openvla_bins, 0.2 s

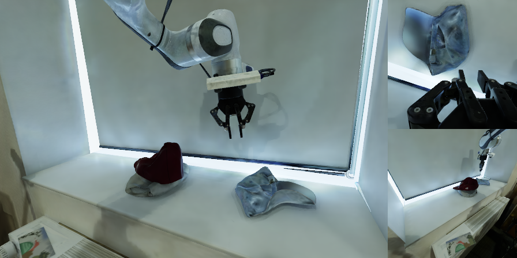R 130 15 598, 17 97 18, -97 13 19, 28. Camera 339, -5 -98 -21

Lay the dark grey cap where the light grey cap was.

140 136 122 127 133 122 84
